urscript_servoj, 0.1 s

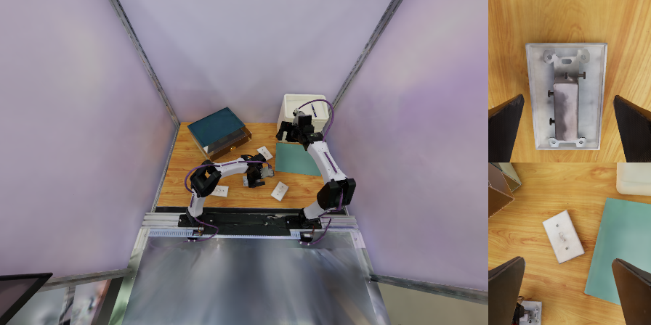R joints 10 90 86 -33 -9 14, 431 -195 252, 75 28 -60, 13 -95 -28, 85. L joints -51 115 81 -39 11 33, 250 -25 29, 3 -35 -94, -100 -8 0, 85. Camera -158 25 954, 50 1 -86, 2 -100 0
servoj([0.1708, 1.5774, 1.5091, -0.5770, -0.1512, 0.2491]) # right
rq_move(0) # right
servoj([-0.8933, 2.0094, 1.4221, -0.6768, 0.1914, 0.5675]) # left
rq_move(1) # left

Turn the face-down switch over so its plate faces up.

servoj([-0.8840, 2.0116, 1.3938, -0.6562, 0.1924, 0.5655]) # left
rq_move(0) # left
